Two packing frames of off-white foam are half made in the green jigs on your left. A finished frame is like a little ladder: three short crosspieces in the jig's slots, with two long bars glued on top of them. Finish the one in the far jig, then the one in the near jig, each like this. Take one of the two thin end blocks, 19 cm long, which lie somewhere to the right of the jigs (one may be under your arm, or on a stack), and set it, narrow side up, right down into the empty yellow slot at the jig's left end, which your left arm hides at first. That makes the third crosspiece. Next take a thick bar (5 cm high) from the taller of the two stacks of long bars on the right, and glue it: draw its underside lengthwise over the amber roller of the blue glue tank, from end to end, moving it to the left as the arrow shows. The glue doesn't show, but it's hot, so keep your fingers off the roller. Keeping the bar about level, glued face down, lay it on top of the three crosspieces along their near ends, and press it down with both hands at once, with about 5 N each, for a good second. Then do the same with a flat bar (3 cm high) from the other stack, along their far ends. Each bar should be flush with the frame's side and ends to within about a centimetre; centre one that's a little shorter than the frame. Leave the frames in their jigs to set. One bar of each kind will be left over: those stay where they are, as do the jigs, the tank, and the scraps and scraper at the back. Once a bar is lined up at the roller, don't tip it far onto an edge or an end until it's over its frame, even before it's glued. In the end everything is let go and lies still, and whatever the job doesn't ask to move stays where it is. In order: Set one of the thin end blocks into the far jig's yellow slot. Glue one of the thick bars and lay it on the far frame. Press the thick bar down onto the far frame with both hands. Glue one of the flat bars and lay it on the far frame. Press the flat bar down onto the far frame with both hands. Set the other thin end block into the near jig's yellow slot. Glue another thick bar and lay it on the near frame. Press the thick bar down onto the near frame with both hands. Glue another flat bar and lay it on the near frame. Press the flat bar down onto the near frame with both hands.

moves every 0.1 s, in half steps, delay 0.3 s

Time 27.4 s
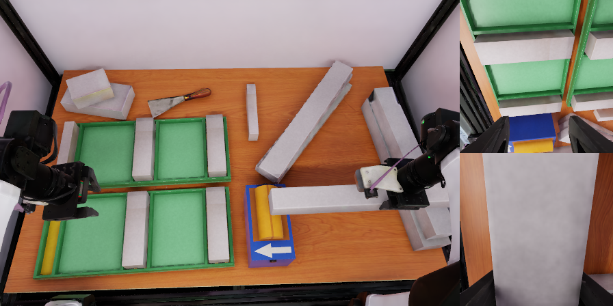C562 R585674314484599502496498600047 L433662305527596509496492600045

R506524496498502498500 L500502500500500500535
R508536495 L498502500500500500524
R512544497498502496500
R516532505502502494500
R515520509504502494500
R513510511507500493500
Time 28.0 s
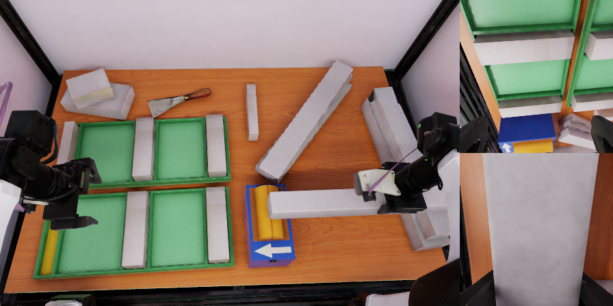C562 R584677312483599498496501600047 L433662305527596509496492600079

R509508509505502492500
R485508507505502492500
R465506507505502490500
R443506505505502488500
R436502503505506486500
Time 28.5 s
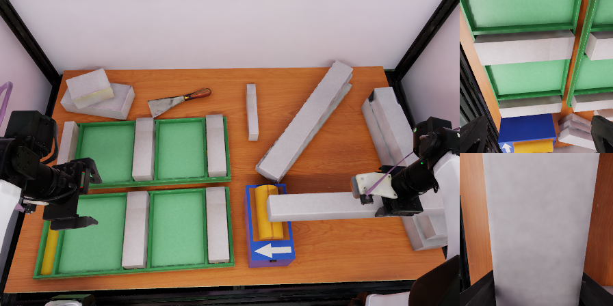C562 R584680312483598497496502600047 L433662305527596509496492600079

R436502501505510484500
R438504501505512484500
R440506503503514484500
R444508503503514482500
R446510504503516482500
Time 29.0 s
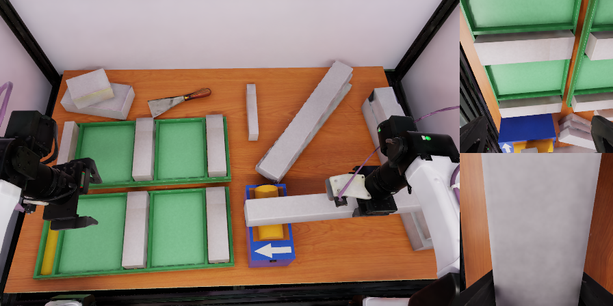C562 R569680312485599497490501600048 L433662305527596509496492600079

R445510506506516480500
R447510508506516480500
R447510510504516480500
R447510510504516480500
R445510512502514480500
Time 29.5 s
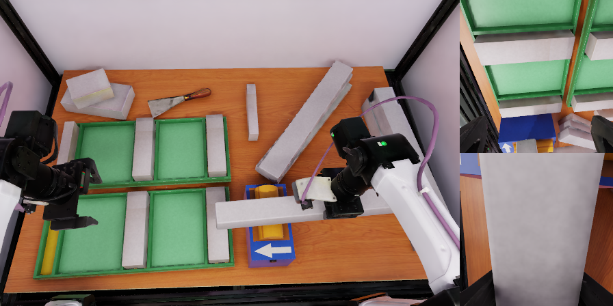C562 R553680310487599498490501599048 L433662305527596509496492600079

R441512513502514480500
R441514513501514482500
R439516511501516484500
R441516509501516488500
R437516509500516494500
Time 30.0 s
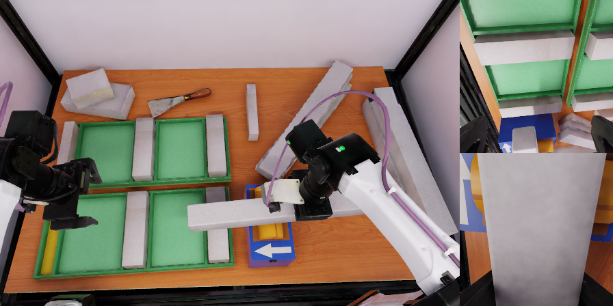C562 R538679309492600499490500599048 L433662305527596509497492600079

R433514511500514500500
R429512510499512508500
R421510512501512516500
R415510509498510522500
R405510508498510528500
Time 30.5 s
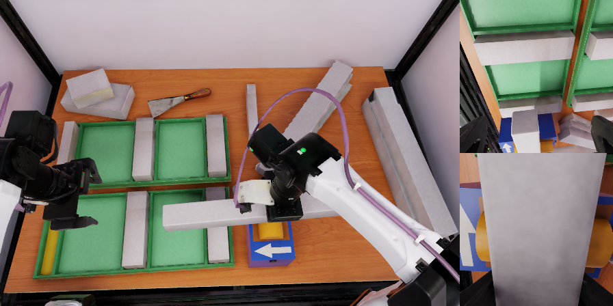C562 R524679309495600499492500600048 L433662305527596509497492600079

R397508510498508530500
R391510509497506532500
R387510511498506530500
R383512511498506530500
R379512512498506530500
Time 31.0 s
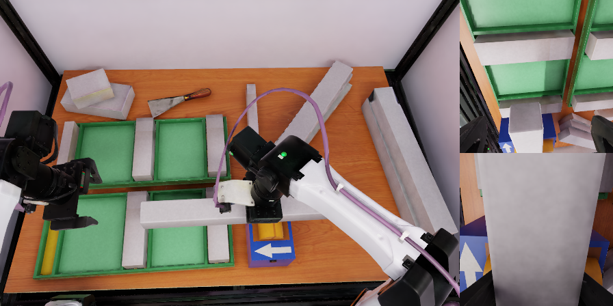C562 R513679308486599500494500600048 L433662305527596509497492600079

R378508514498506530500
R378506514498506530500 L506502500
R378502514497506532500 L512504501498500500500
R379500512499506532500 L540518501492500501500
R378496514499506532500 L566528503488500501500
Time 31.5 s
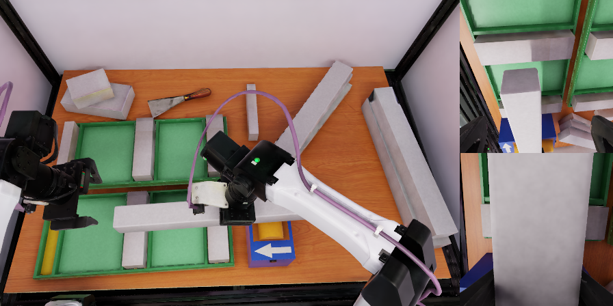C562 R497680307477597498494500600049 L433662305527596509497492600079

R378492514499506532500 L582546507484498501500
R378490514499506532500 L577560510482492501500
R398490516500506530500 L547572514488486503500
R418488515500506526500 L525574516494486502500
R440488517500506522500 L507568517500488502500
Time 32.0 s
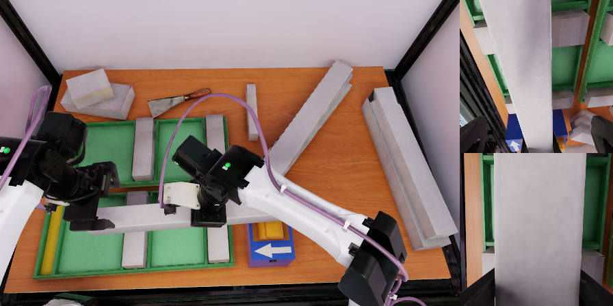C562 R481682307469595497494501600049 L442666304528596502503497600079

R452486518502506520500 L503560518504490502500
R461486517503504518500 L503536518506492500500
R463488515503504516500 L501518516506494500500
R463488515503504516500 L501502514506496502500
R463488515503504516500 L499498508
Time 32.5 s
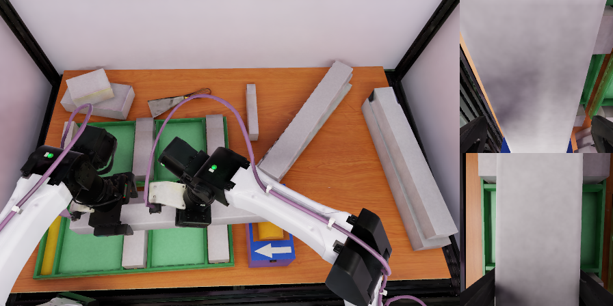C562 R474682307464593497495502600048 L447680304528596497499504600079

R467488513503504516500 L498500504
R471492512503502512500
R479494508503500510500
R488498505
R494498505
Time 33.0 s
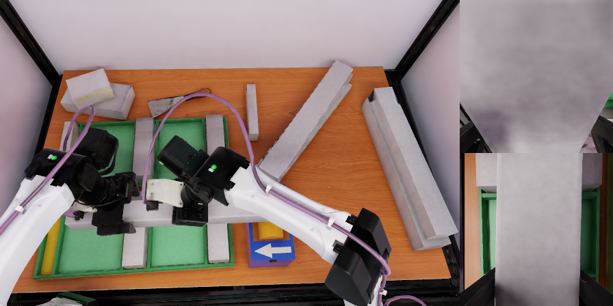C562 R472681308460592498497501600048 L447682306528596499498501600079

hold
R504502502
R506504502
R508504503
R508504501
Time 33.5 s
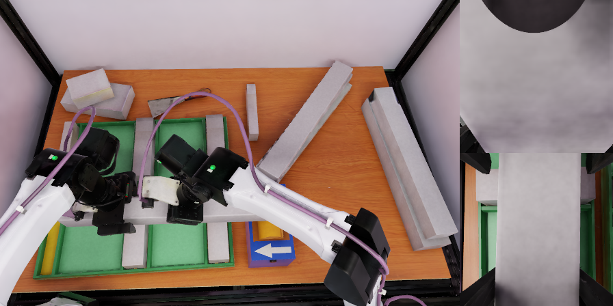C562 R469680308456590498498501600048 L447682306527596500497501600079

R508504501
R508504501
R508504501
R508504501
R508504501
R508504501
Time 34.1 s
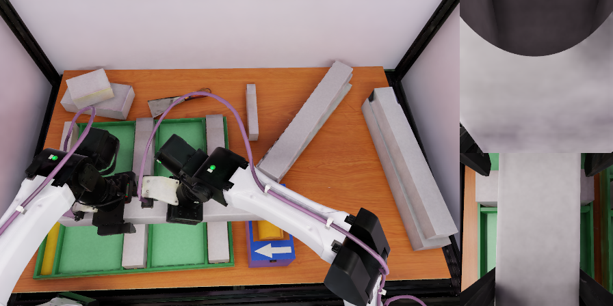C562 R468680309455589498497500600048 L447682306527596500497501600079

R508504501 L502498500500500500460
R508504499 L500498500500500500460
R506504498 L500498500500500500469
R506504498 L500498500500500500489
R506504500 L500498500500500500490
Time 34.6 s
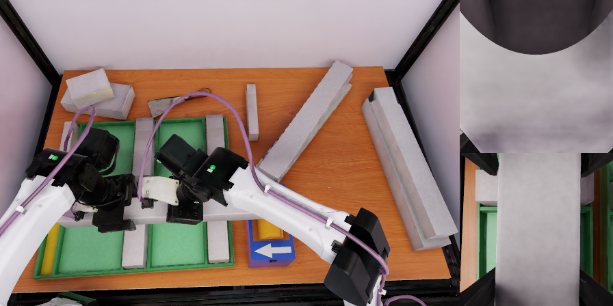C562 R468680309455589498496500600048 L447682306527596500497501600058

R506504500 L500498500500500500490
R506504498
R504504498
R504504496
R504504498
R506504498
R506504498
R504504498
R504504496
R504504498
R504504498
R506504498
R504502498
R504502498
R504502498
R504502498498500498524
R502502498498500498524
R498498500500500500518
R484484505503498508500 L498506496
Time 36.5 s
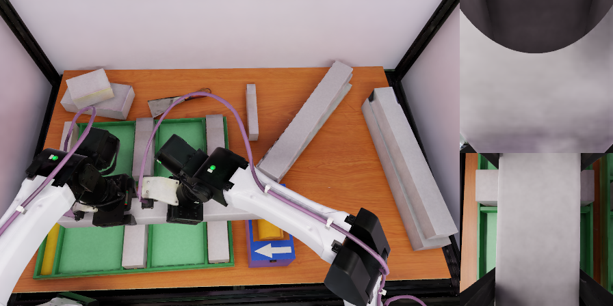C562 R469680309456590499496500600051 L447682306527596500497501600046

R479482508503496510500 L498506494
R479482508503496510500 L498506494
R479474508503496510500 L498506494
R480466504503496510500 L498506494
R484446503503496508500 L498506494
R492432499 L498506494
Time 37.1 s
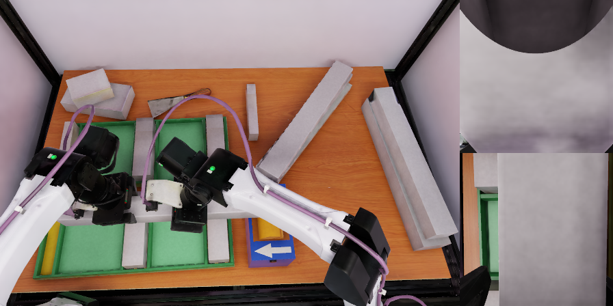C562 R472682308461592498498502600071 L447681307527596501497500600046

R500428500 L486506495
R508438499496500498500 L476502496
R525466512497508492500 L450498504
R536486529497514490500 L427494512
R550498556501524488500 L420496548
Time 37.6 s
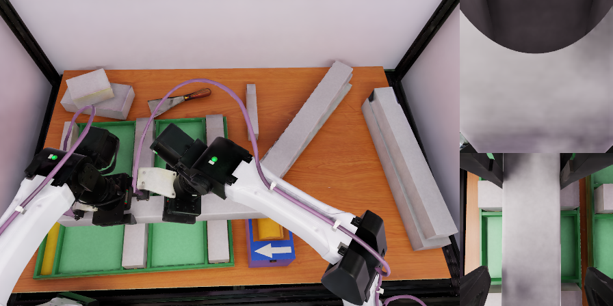C562 R468670310454589502498497600071 L447681306527596501497500600046

R556500581505532488500 L425498582
R557500593507536489500 L438500625500508498490
R557498593509536489500 L444506652502508498490
R555498593509536489500 L450506646504506498490
R557498591511536489500 L455504631504506498490
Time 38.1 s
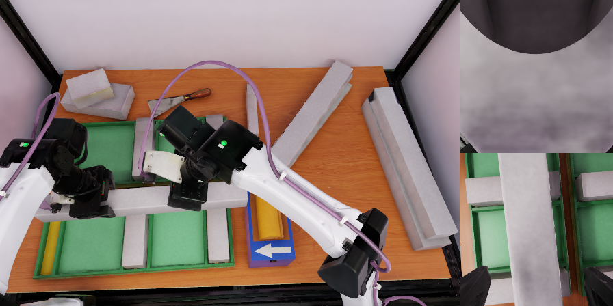C562 R473666317457590507508496600071 L433681313526597500493502600047

R557496591511538489500 L464512599
R557498591511538489500 L467522580
R555504591509538489500 L478542548
R553512589507536489500 L485554531
R543536568501528486500 L490560521
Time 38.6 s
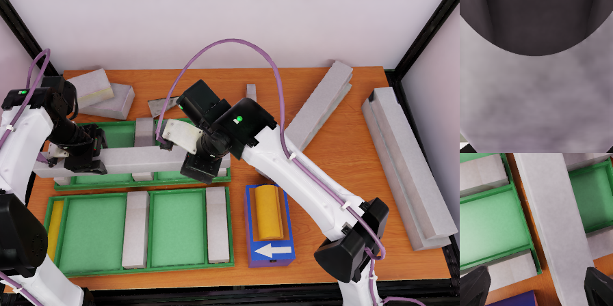C562 R482665334464591521528489595071 L424684339525597501495501600047

R532554547495520484500 L493566517
R520568526489512483500 L493564513
R511572515489508483500 L493556515
R509570513489506485500 L493542517
R509568511489506485500 L493534517
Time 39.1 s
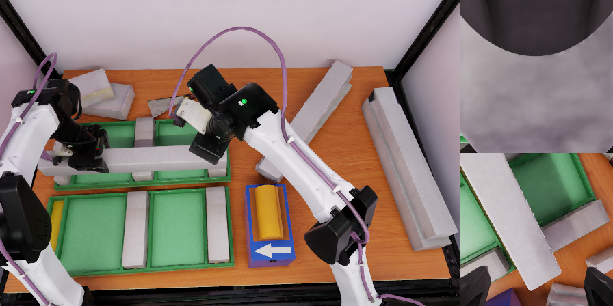C562 R488670347474593527542486590071 L423693342526597498496503600047

R507558511491504487500 L493532513
R507550509491504489500 L493532511
R509528507495504494500 L493528509
R512508505 L493524509
R512496505 L493518507
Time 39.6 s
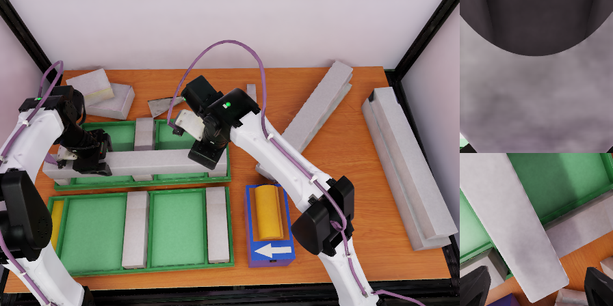C562 R488683348481596520542489590071 L423698343526597499496502600047

R512496505 L494518505
R512496505 L494516505
R510496505 L494516504
R508496503 L496514504
R506496502 L498510502
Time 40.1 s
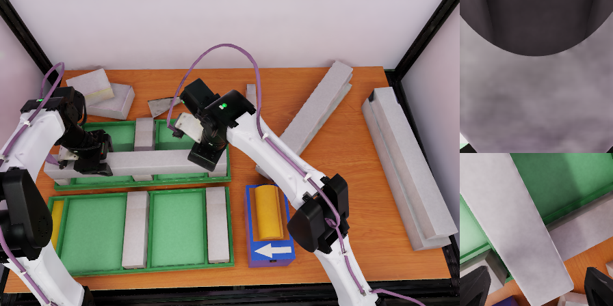C562 R488686349483597518542490590071 L423699343526597500496501600047

L500504502
L502504502
L502504500
hold
hold
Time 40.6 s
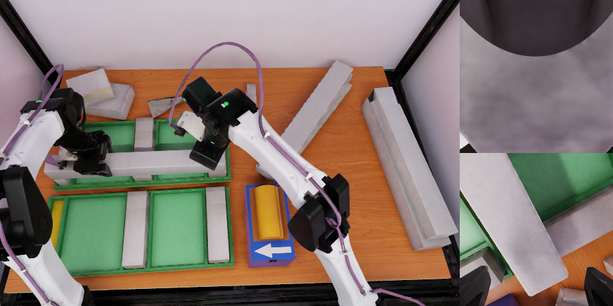C562 R489685349484597519544490589071 L422701344526597500496501600047

hold
hold
hold
L502502500498500500525
L502502500498500500525
L500502500500500500521
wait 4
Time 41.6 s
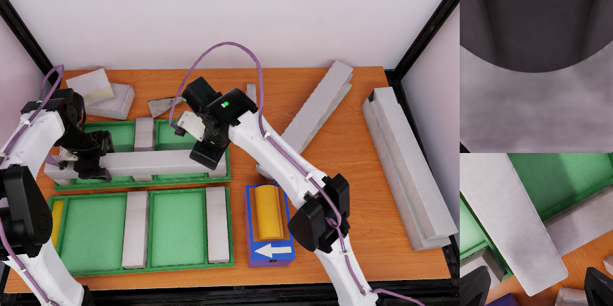C562 R489685349484597519544490589071 L422701344526596500496501600071

L500482500504500500500
L500464502510500503500
L498438504518500503500
L496412506526500504500
L482406505522500504500
L468406501516500503500
L446422498502500502500
L430430492492500501500
L437444487486502501500
L450462478482504501500
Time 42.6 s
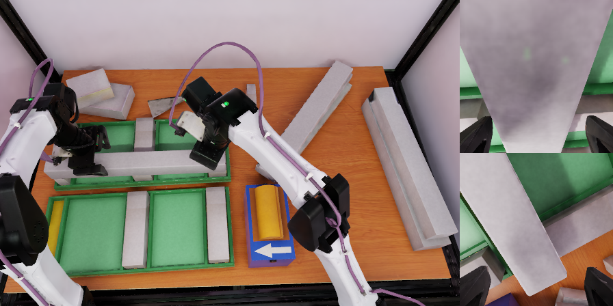C562 R489685349484597519544490589071 L420694345526596507495495600071

L474474472484504501500
L490472475492504501500
L495472482
L495470490
L495472492
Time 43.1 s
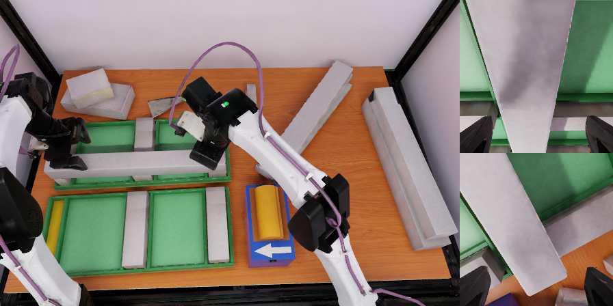C562 R489685349484597519544490589071 L410689345527596501494501600071

L495472494
L494472496
L494476498
L494480498
L494486498
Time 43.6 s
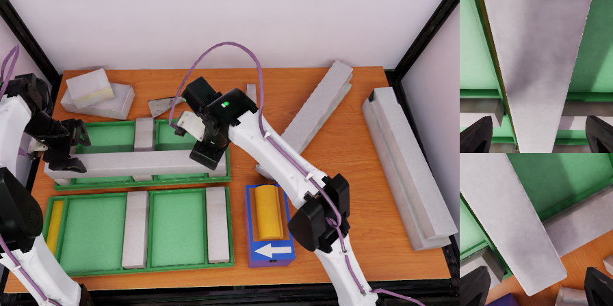C562 R489685349484597519544490589071 L410688344528596499495503600071

L496486500
L498490502
L500496502
hold
hold
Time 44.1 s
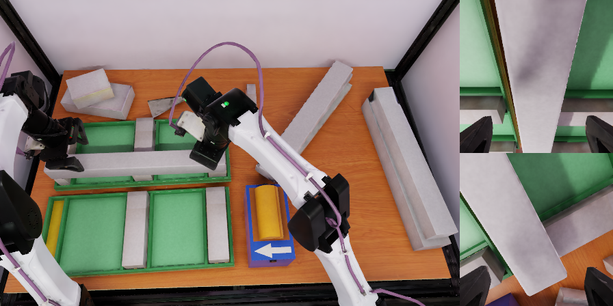C562 R489685349484597519544490589071 L410685343527596500495502600071

hold
L500504502
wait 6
R498506500500500498460 L500508500498500500460
R498510500500500498460 L500512500498500500460
R498514500498500498460 L500516500498500500460
R500518500498500496476 L500520500498500500477
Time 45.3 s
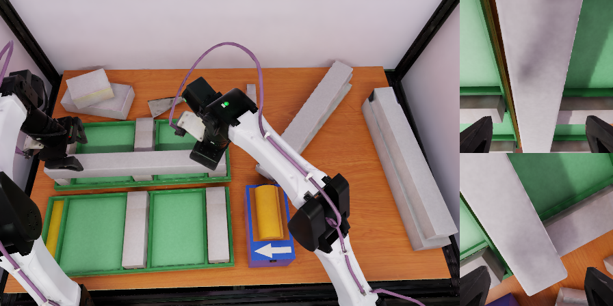C562 R489685349484597519544490589065 L409685343527596500495501600065

R498518502498500498482 L502524498498500500482
R498522502498500496494 L502526496496500500493
R498530502496500496500 L502528496
R498534502494500496500 L500528498
R498540500495500494500 L500534496
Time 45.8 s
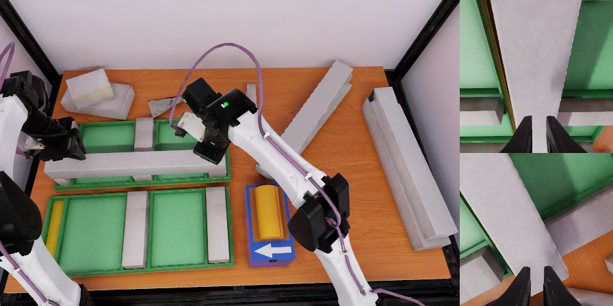C562 R489686349485597518544490590009 L409686344527596501495501600010

R500544500493500493500 L500538496494500500500
R502544498493500491500 L500540494492500499500
R504548494491500491500 L498540494492500499500
R507552491489500489500 L499546490488502499500
R511556487487500487500 L499550486486502501500
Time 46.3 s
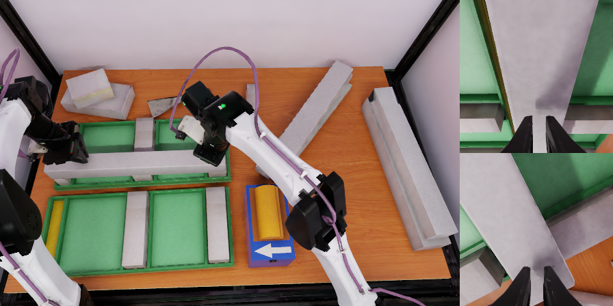C562 R489690349487598515543492590009 L409690343526596500495501600009

R513564485485500487500 L499548488484500501500
R516572481483500485500 L499548486484500499500
R516570481483500485500 L499548486484500499500
R516568481483500485500 L499546486484500499500
R516568481483500485500 L499546486486500499500
